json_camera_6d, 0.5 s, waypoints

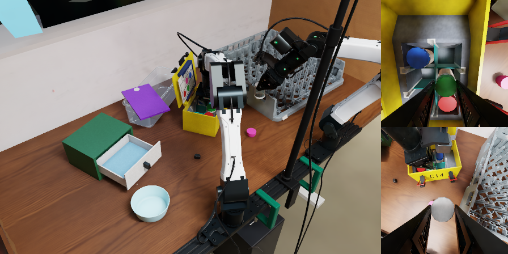R 263 -155 1207, -51 42 75, 48 -58 65, 39. L 84 -89 1311, 9 56 82, 94 21 -25, 36. Camera 881, 0 -75 -66
{"right": {"position": [0.263, -0.155, 1.207], "rotation": [-0.713, -0.695, -0.088, 0.484, -0.580, 0.655], "gripper": 0.039}, "left": {"position": [0.084, -0.089, 1.311], "rotation": [0.318, -0.797, 0.513, 0.944, 0.215, -0.251], "gripper": 0.036}}

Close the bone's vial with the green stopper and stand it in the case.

{"right": {"position": [0.249, -0.154, 1.197], "rotation": [-0.489, -0.872, -0.017, 0.608, -0.354, 0.711], "gripper": 0.000}, "left": {"position": [0.085, -0.090, 1.311], "rotation": [0.321, -0.793, 0.518, 0.944, 0.223, -0.244], "gripper": 0.047}}
